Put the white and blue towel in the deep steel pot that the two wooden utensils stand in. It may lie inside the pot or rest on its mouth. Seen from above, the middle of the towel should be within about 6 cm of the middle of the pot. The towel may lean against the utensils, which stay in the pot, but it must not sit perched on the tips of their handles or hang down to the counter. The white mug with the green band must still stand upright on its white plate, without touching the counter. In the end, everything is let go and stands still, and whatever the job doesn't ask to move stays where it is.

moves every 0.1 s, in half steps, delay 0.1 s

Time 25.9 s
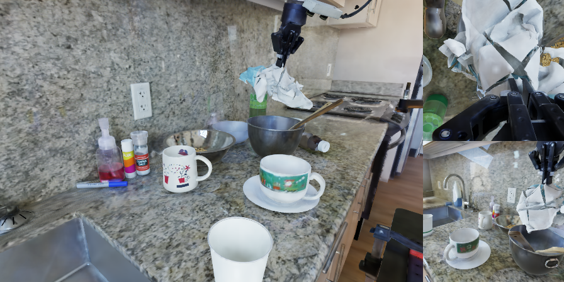C520 R558511455484598513417494444009e600430331

hold
hold
hold
hold
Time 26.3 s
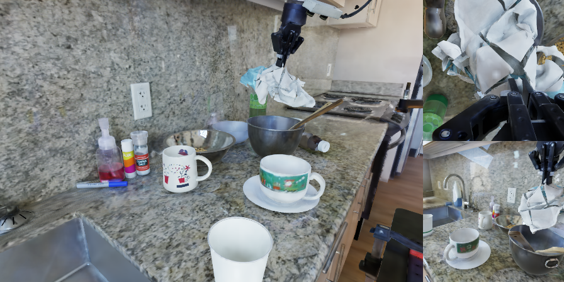C520 R558511455484598513417494444009e600430331

hold
hold
hold
hold
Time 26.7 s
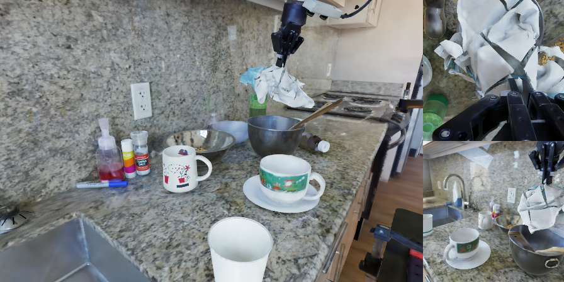C520 R558511455484598513417494444009e600430331

hold
hold
hold
hold
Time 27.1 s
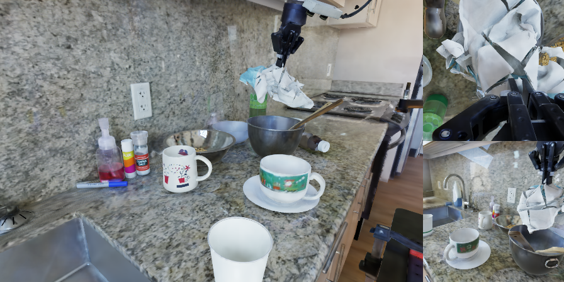C520 R558511455484598513417494444009e600430331

hold
hold
hold
hold
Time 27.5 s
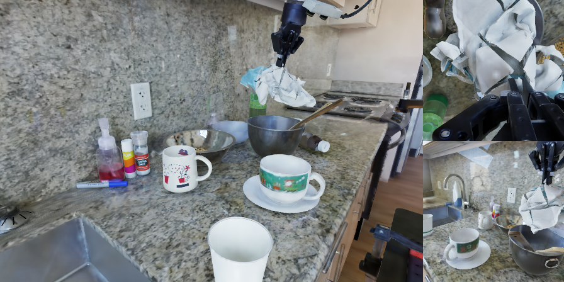C520 R558511455484598513417494444009e600430331

hold
hold
hold
hold
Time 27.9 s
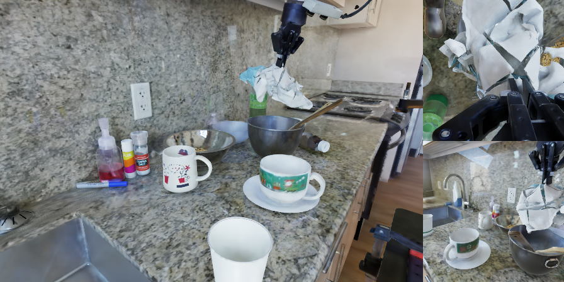C520 R558511455484598513417494444009e600430331

hold
hold
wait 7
R492512508504500506491
R482524518508500510491
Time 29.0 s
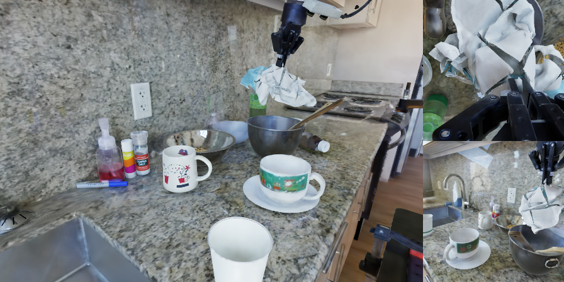C520 R557511456484598514417495444009e600430331

R474542522510500514491
R470554526512500518491
R474566524512498520491
R480572522512498520491
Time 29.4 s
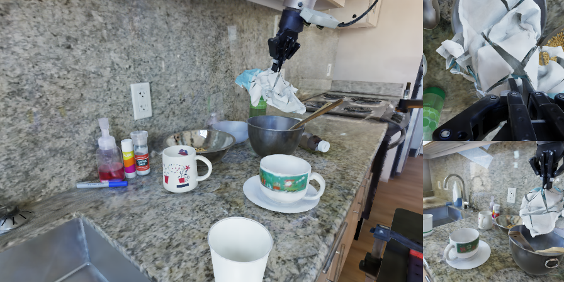C520 R554517458477595520418492444009e600430332

R490574514508500514491
R498570508506500508491
R498552506
R500542502
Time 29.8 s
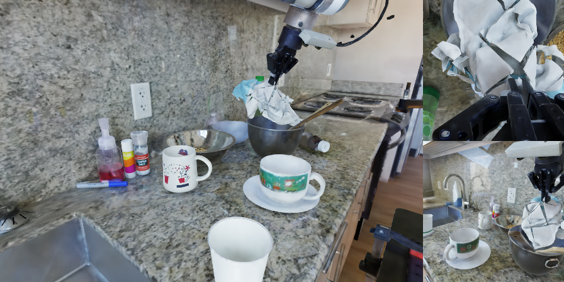C520 R553527459473593524418491443009e599431333

R504538500
R506536500
R508534500
R504526502
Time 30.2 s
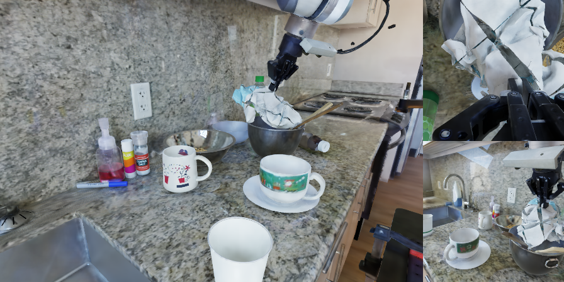C520 R554530458473593524418491443009e599431334

R504526500
R506528500
R508530498
R510532496
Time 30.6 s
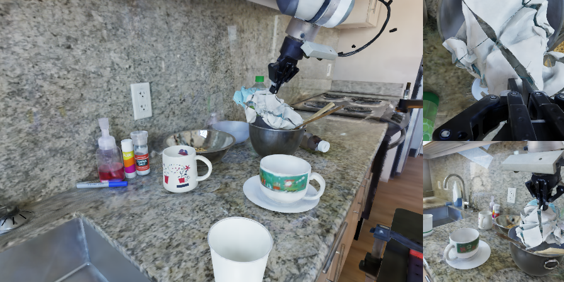C520 R555532458472593525418491443009e599431334

R508530498
R506526500
R504520502
R502516504
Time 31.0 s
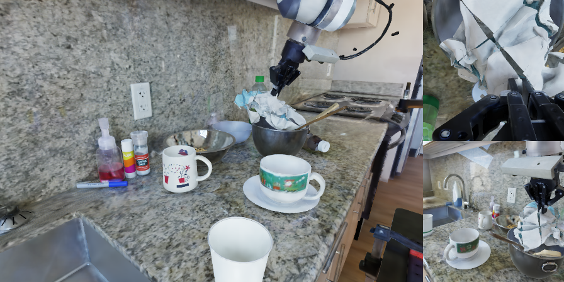C520 R556535457472593524418491443009e599431334

R500512506
R500512506
R500510506
R500508506
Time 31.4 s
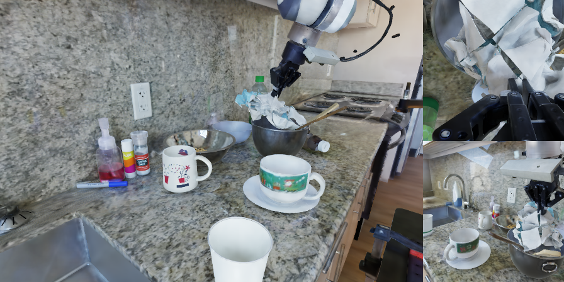C520 R556536457472593524418490443009e599431334

R498502506
R498498504
R498496504
R498496504
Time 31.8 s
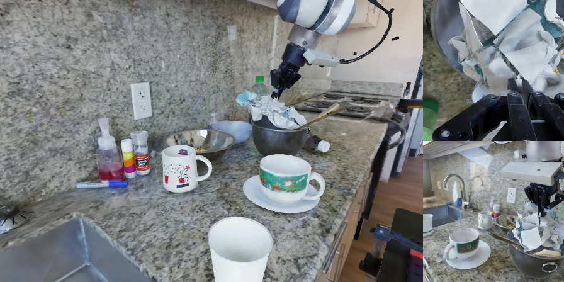C520 R556537457472593524418490443009e598432335

R498496504
R498496504
hold
hold
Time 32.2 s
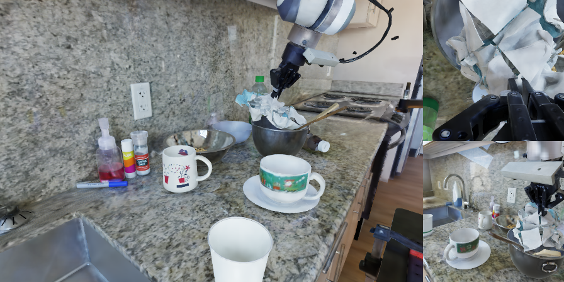C520 R556536458472593524419490443009e598432335

hold
hold
hold
hold
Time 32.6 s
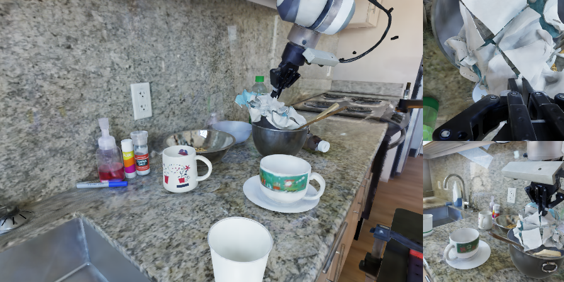C520 R556536458472593524419490443009e598432335

hold
hold
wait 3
R500500498498500500522
R500500498498500500522
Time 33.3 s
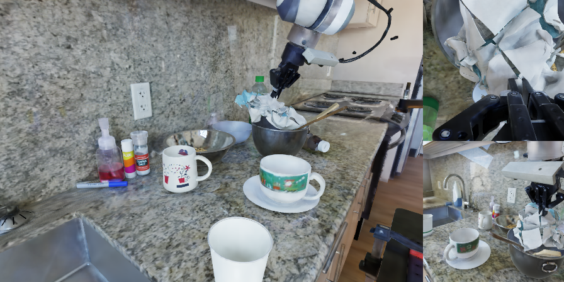C520 R556536458472593524419490443009e598432335

R500500498498500500522
R500500498498500500513
hold
hold
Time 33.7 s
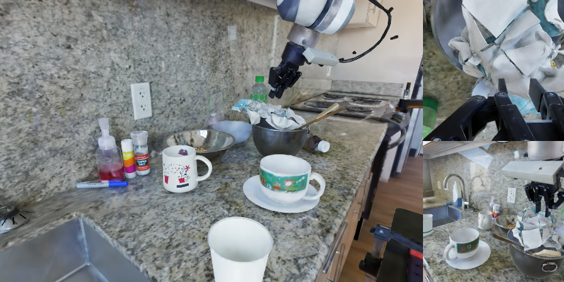C520 R556536458471593523419489443031e598432335

hold
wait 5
R508482494
R514462490
R524432480
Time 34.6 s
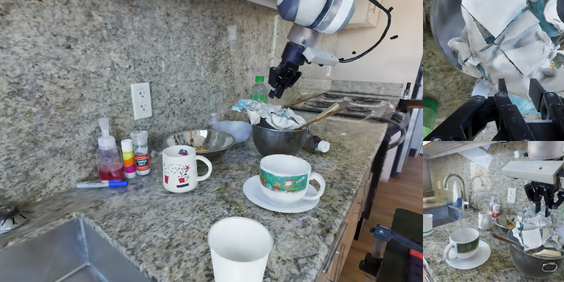C520 R556535458471593523419489443031e599431334

R534406468
R542386458502500498540
R546376452500502498540
R546380448500502498540
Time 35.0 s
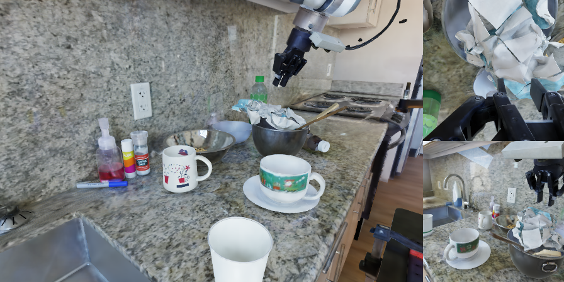C520 R559524456471593523419489442038e602429330

R546388448500502498540
R534426460500502498537
R524462470500502496528
R514492480500502496519
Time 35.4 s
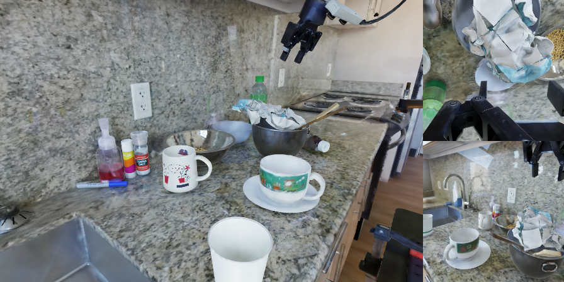C520 R564506451470592524419488442079e608426321

R510508484498502496509
R508510486
R508510488
R508506488
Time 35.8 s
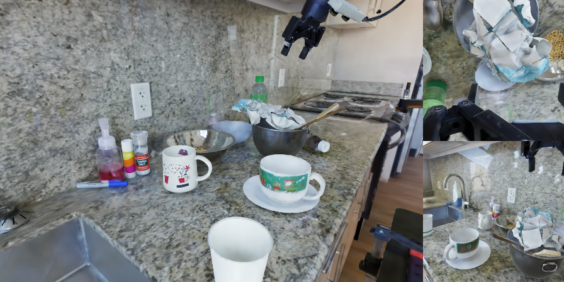C520 R565507450471593523419489442089e609425320

R504502490
R502498492
R500494494
R498494496
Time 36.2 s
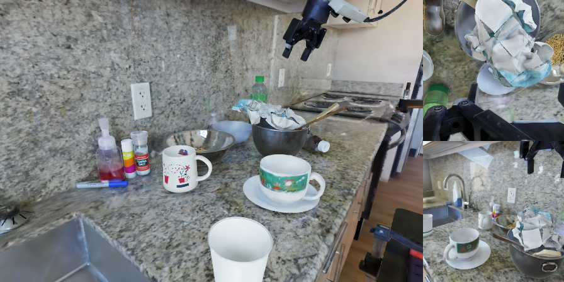C520 R565508450472593523419489443089e609425319

R498496498
hold
hold
R500502504
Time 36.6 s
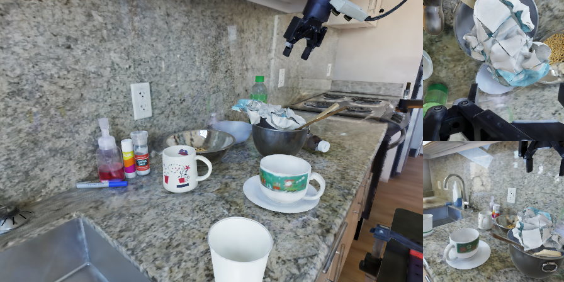C520 R565507449471593523419489443089e610425318

R500502506
R500502506
R500500506
R500500506
R498502506
R498502504
R498502504
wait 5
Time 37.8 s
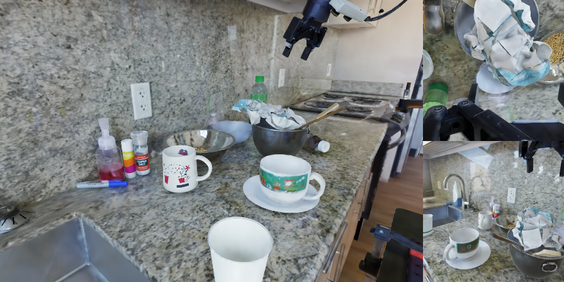C520 R565507449471593523419489443089e610425319

hold
hold
hold
hold
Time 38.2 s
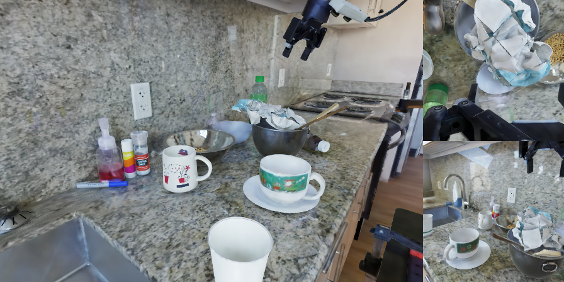C520 R565508449471593523419489443089e610425319

hold
hold
hold
hold
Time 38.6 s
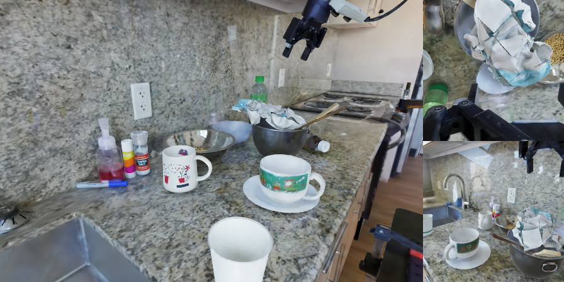C520 R565508449471593523419489443089e610425319

hold
hold
hold
hold
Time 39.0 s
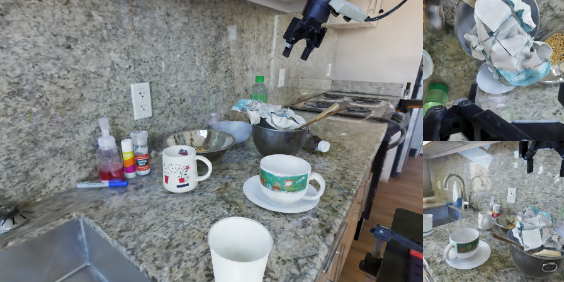C520 R565507449471593523419489443089e610425319

done
